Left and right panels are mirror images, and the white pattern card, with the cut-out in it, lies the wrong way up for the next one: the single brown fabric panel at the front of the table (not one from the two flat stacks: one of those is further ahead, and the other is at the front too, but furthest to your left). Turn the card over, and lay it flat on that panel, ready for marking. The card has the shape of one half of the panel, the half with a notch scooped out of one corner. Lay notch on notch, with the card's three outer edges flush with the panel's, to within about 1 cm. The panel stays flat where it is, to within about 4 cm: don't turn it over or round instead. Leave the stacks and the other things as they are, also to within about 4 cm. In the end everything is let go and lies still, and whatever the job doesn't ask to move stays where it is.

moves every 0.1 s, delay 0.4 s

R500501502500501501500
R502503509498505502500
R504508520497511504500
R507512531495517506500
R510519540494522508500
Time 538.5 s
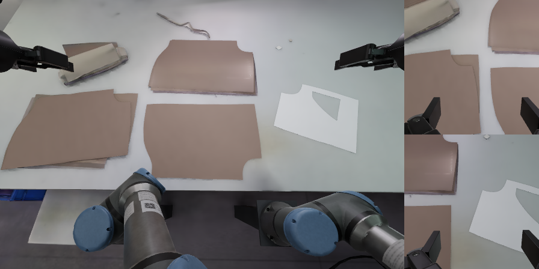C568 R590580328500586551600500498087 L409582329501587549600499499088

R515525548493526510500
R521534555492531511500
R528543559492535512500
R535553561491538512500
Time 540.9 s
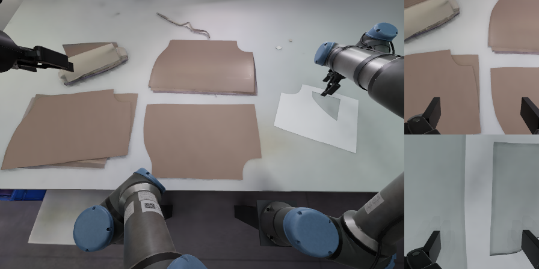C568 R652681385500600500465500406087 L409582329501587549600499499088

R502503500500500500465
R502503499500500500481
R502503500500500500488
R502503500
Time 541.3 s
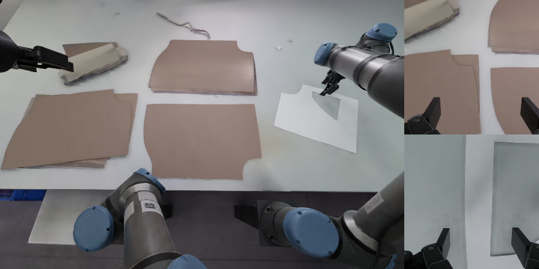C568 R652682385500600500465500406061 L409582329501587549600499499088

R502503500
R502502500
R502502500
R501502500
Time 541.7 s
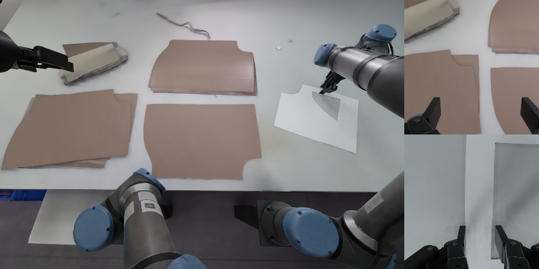C568 R653683385500600499465499406034 L409582329501587549600499499088

R501503500
R501502500
R500502499
hold
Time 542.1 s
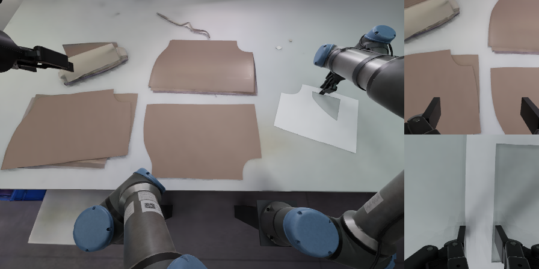C568 R653684385500600500465500406034 L409582329501587549600499499088

hold
hold
hold
hold
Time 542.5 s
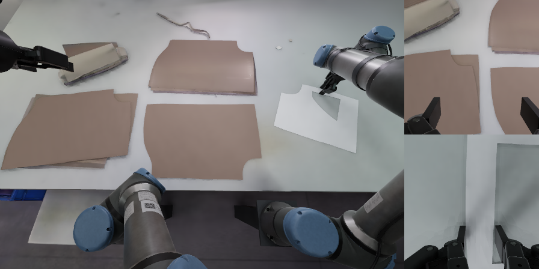C568 R653684385500600499465500406034 L409582329501587549600499499088

R501499500
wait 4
R500499501500500500465
R500500501500500500465
R500500500500500500466
R499501499500500500483
hold
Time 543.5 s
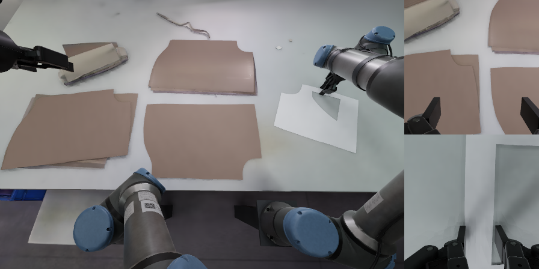C568 R653684385500600499465500406033 L409582329501587549600499499088

hold
hold
hold
hold
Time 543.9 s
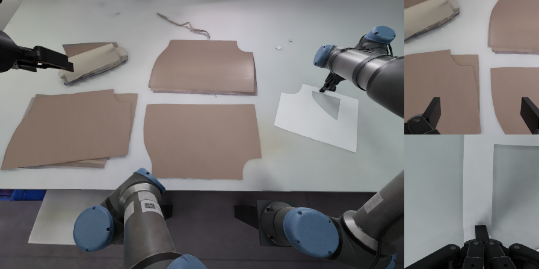C568 R653684385500600500465500406000 L409582329501587549600499499088

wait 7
R500500500500500500540
R500499500500500500540
R500499500500500500540
R500500500500500500527
R500500501500500500514
hold
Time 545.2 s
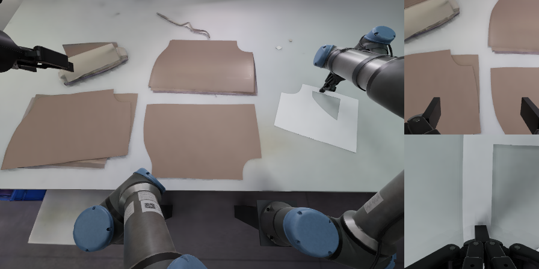C568 R653684385500600500465500406014 L409582329501587549600499499088

hold
hold
hold
R501501501
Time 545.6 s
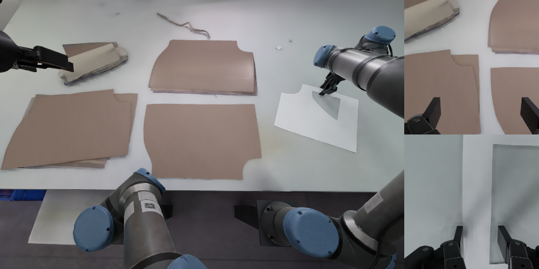C568 R653684385500600500465500407041 L409582329501587549600499499088

R501501502
R501501502
R501501502
R501501501
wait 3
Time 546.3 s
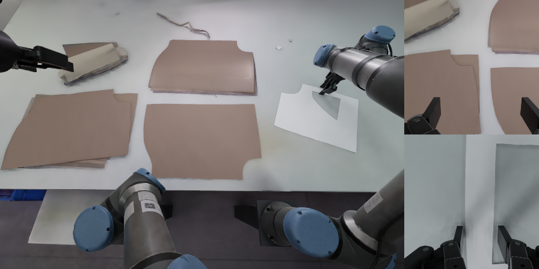C568 R653684386500600500465500407041 L409582329501587549600499499088

hold
R500501500500500500460
R500501500500500500460
R500500500500500500460
R500500500500500500473
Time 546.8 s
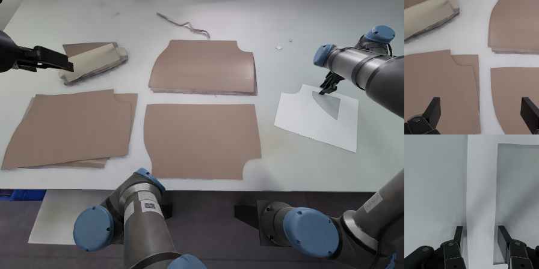C568 R653684386500600500465500406041 L409582329501587549600499499088

R500500500500500500473
R500500500500500500473
hold
hold
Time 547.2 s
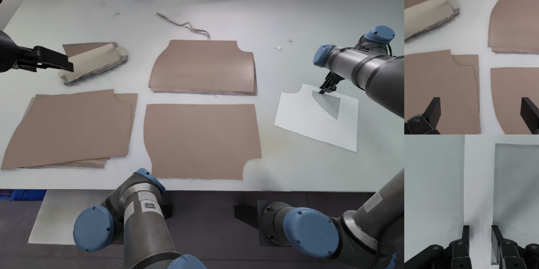C568 R653684386500600500465500406026 L409582329501587549600499499088

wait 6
R482486493
R464472486
R448461481504497501490
R449460482508495502490
R448461482511494503490
R449460483511494503490
R448461483510494503490
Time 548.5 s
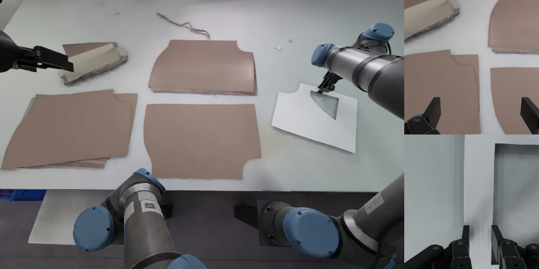C568 R646679383500600500465500406026 L409582329501587549600499499088

R449460483510494503490
R448461482510494503490
R449461482511493503490
R448461482511493503490
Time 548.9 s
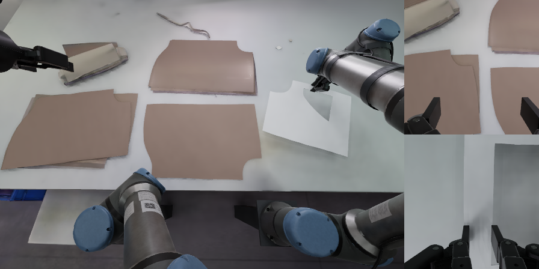C568 R625663375495599513472512405026 L409582329501587549600499499088

R449460482512493503490
R448460482512493503490
R449461482512493503490
R448461482512493503490
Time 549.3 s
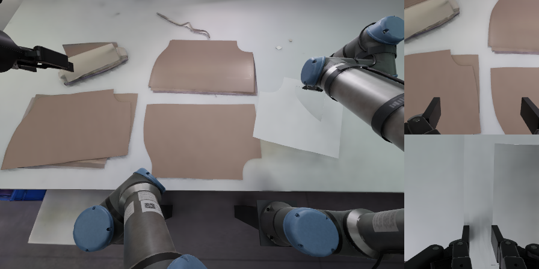C568 R607649369490596525480523405026 L409582329501587549600499499088

R448461481512493503490
R448461481513492503490
R449461481513492504490
R449461482514491504490
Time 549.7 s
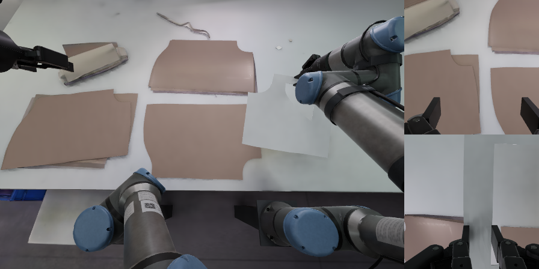C568 R588635362484591538486536408026 L409582329501587549600499499088

R449461482514491504490
R449461481515491504490
R449461481516491504490
R449461481517490505490
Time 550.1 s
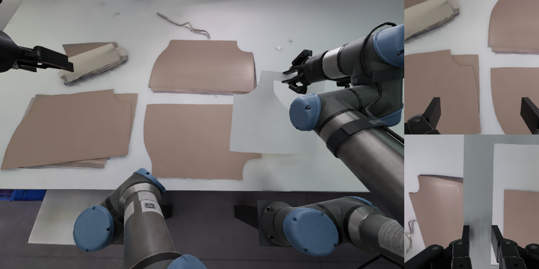C568 R570621355475583551493551414026 L409582329501587549600499499088

R449461482518489505490
R452463482518489505490
R454465483519488505490
R461470485519488505490
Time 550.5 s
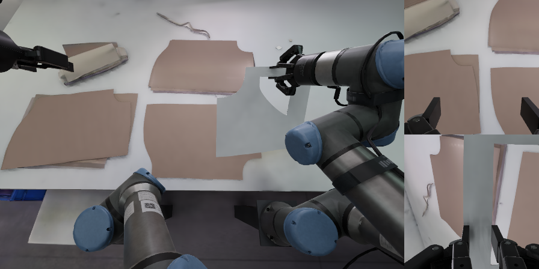C568 R551607348465570562500567425026 L409582329501587549600499499088

R466474487519488505490
R478483492519489505490
R487490495519489505490
R494496498519488505490
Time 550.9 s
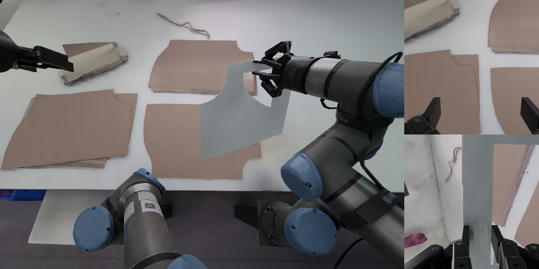C568 R535594342451551570505582444026 L409582329501587549600499499088

R495496497518488505490
R495496498518488505490
R494496497518489505490
R494496498519489505490
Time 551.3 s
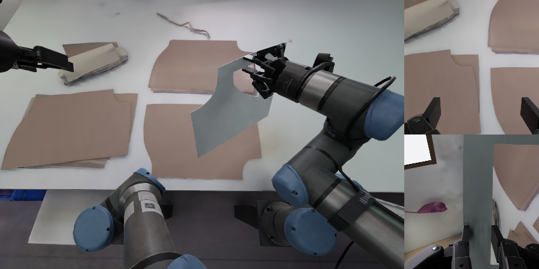C568 R528588340438530572505594466026 L409582329501587549600499499088

R494496497519489505490
R497497499512493503490
R499498499505497501490
hold
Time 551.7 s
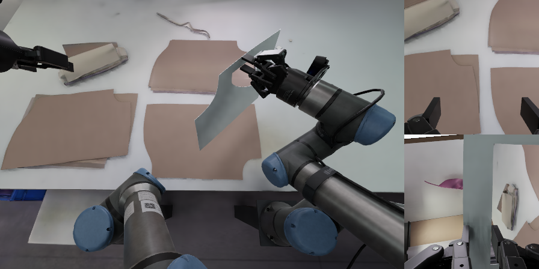C568 R526587339426509567502599489026 L409582329501587549600499499088

hold
hold
hold
L502500501499501499500
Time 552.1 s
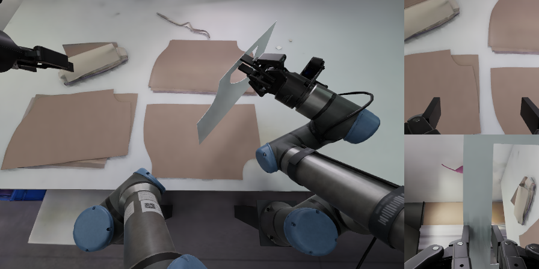C568 R525586339422500562500600500026 L409582329501587549600499499088

L508501504498504497500
L516502508496508494500
L526503512494513491500
L534503515492517487500
L543503517490520484500
L550502518488522482500
L558501517487524480500
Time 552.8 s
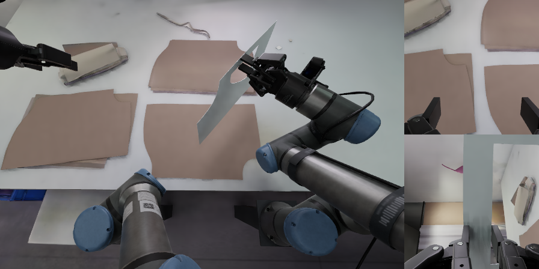C568 R526586339422500562500600500026 L414582332511589544599493491088

L563499516486525478500
L568497516484526476500
L571495515483525475500
L574494514482524475500
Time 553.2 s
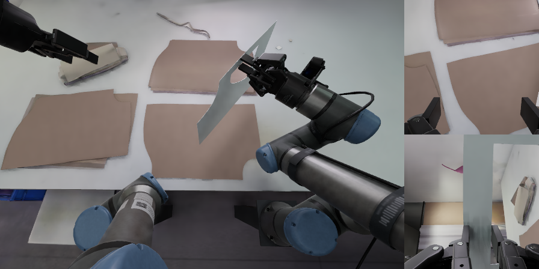C568 R526586339422500562500600500026 L431583338540588525589469467088

L575494513482522475500
L576494513481520476500
L575495513480518477500
L575496512479515479500
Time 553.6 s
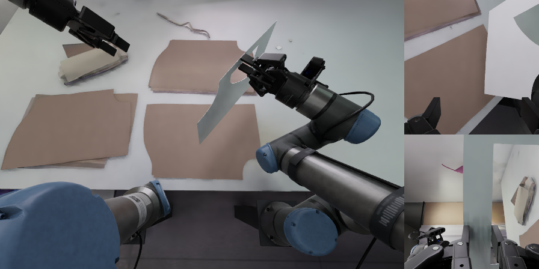C568 R526586339422500562500600500026 L457582343568573490561436453088

L574499511480513481500
L572503510480510484500
L569506509481509486500
L564509508482507489500
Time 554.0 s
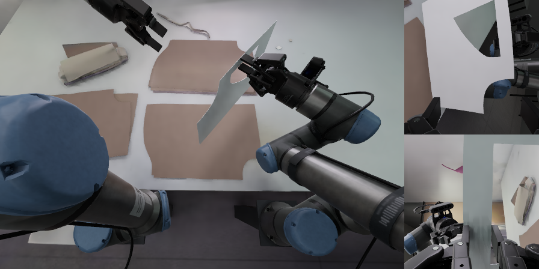C568 R526586339422500562500600500026 L484580348580544458528412462088

L558510505484505491500
L551511504486504494500
L542511502489503496500
L532509501492502497500
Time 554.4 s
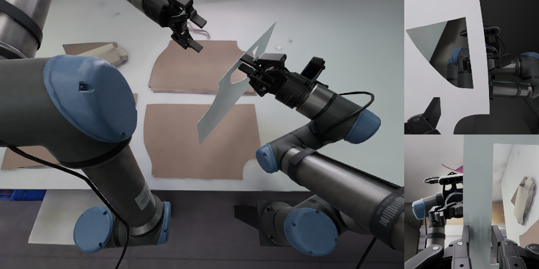C568 R526586339422500562500600500026 L509581351579516441507402483088

L519506500495501499500
L509503501
L502501501
hold
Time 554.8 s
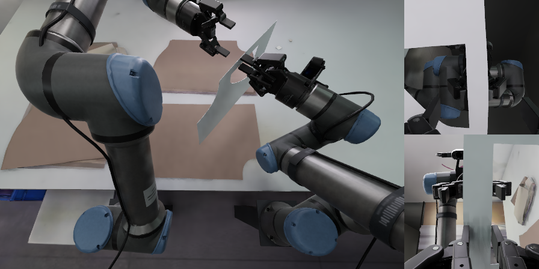C568 R526586339422500562500600500026 L525585352577502437500400497088

hold
hold
L508500494
L522499483
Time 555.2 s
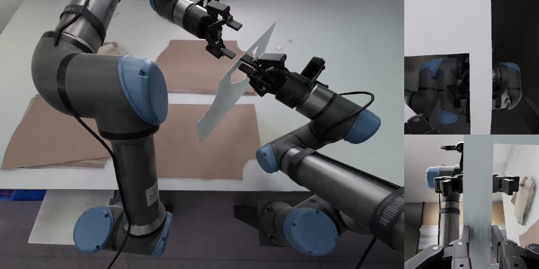C568 R526586339422500562500600500026 L527586353577500436500400499088

L527499478
L518498485
L505499495
hold
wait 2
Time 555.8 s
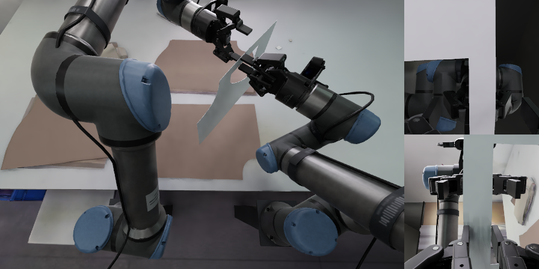C568 R526586339422500562500600500026 L535586347577500436500400500088

L500499499500499499460
L500499499500499499460
L500499500500500500460
L499499501500500500460
L500500501500500500460
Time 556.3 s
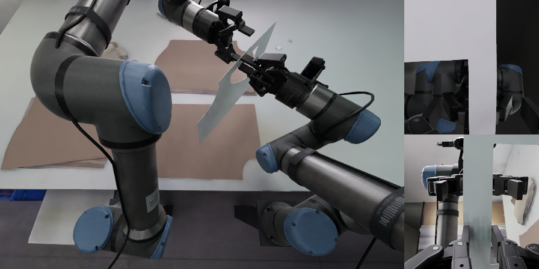C568 R526586339422500562500600500026 L535586347577500436500400500086

L500501500500500500460
L500501500500500500470
L500500500500500500474
L500500500500500500474
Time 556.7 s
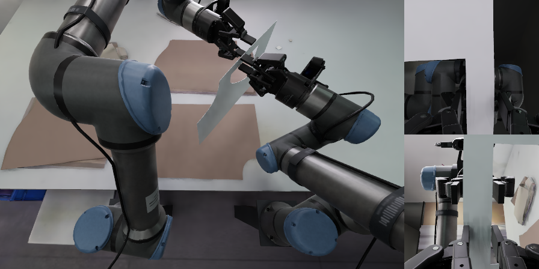C568 R526586339422500562500600500026 L535585347577500437499400499031

L500500500500500500474
hold
hold
hold
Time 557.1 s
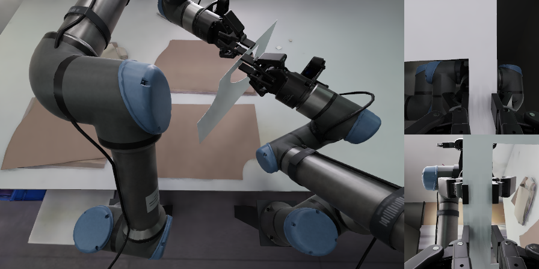C568 R526586339422500562500600500026 L535585347577500437500400500026

hold
hold
hold
hold
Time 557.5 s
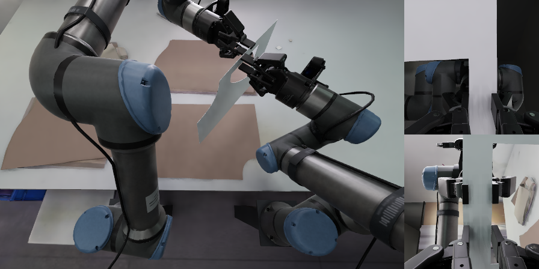C568 R526586339422500562500600500026 L535585347577500437499400499026

hold
R500501500500500500528
R500501500500500500528
R502498498500500500528
R504494497500500500520
R520485497500499492508
R535478499499499484500
R547469499499499479500
